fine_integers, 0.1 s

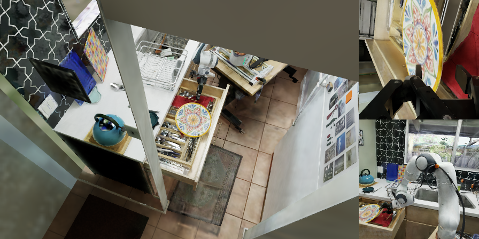R 588 108 194, 73 49 -49, -30 -42 -86, 51. Camera 1392 833 1693, -34 -39 -86, -75 66 -1
58805,10831,19435,-19868,8371,-6957,5090

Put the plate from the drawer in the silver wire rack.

61200,12143,16523,-19911,8137,-7045,5034
